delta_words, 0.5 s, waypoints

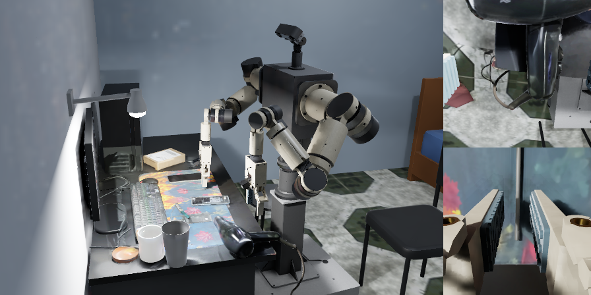R -77 834 1830, -4 100 0, -18 -1 98, 17. L 110 712 1346, 0 100 1, -33 -1 94, 76. Camera 871, 0 34 94, 100 0 0

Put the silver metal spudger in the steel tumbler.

R right 2 down 11 away 1 tipright 1 open 1
